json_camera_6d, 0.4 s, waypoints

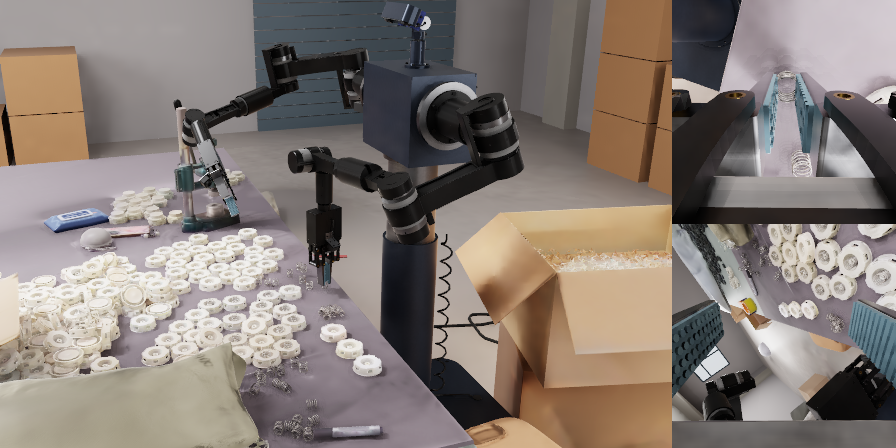R -280 -49 1937, 38 76 -54, 18 51 84, 80. L -33 152 2030, 0 94 34, -75 22 -62, 12. Camera 873, 0 -94 -34
{"right": {"position": [-0.280, -0.049, 1.937], "rotation": [-0.909, 0.413, -0.060, 0.176, 0.509, 0.842], "gripper": 0.080}, "left": {"position": [-0.033, 0.152, 2.030], "rotation": [0.659, 0.260, -0.706, -0.752, 0.223, -0.620], "gripper": 0.012}}

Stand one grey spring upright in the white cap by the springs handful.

{"right": {"position": [-0.280, -0.049, 1.937], "rotation": [-0.909, 0.413, -0.060, 0.176, 0.509, 0.843], "gripper": 0.082}, "left": {"position": [-0.033, 0.116, 2.018], "rotation": [0.660, 0.257, -0.707, -0.752, 0.223, -0.621], "gripper": 0.012}}
